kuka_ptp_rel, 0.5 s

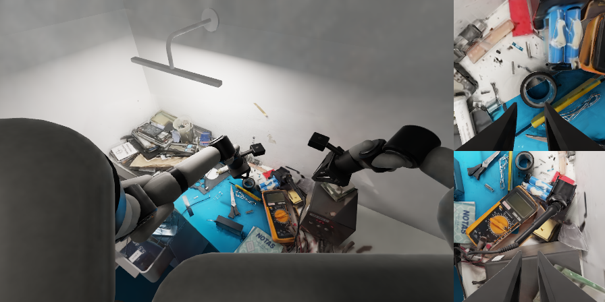R joints 6 73 3 -144 32 58 -37, 433 -204 202, 26 39 -88, 82 -57 -1, 16. L joints -24 15 -42 -83 -15 45 -48, 544 -4 69, 14 -41 -90, -95 -32 0, 28. Torso joints 720. Base. Camera 65 61 680, 70 0 -71, 1 -100 0

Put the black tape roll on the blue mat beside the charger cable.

R: GRIP(16.7)
L: PTP_REL {A1 -1.08, A2 -4.55, A3 0.21, A4 6.79, A5 -2.46, A6 -1.52, A7 -0.46}
L: GRIP(28.5)
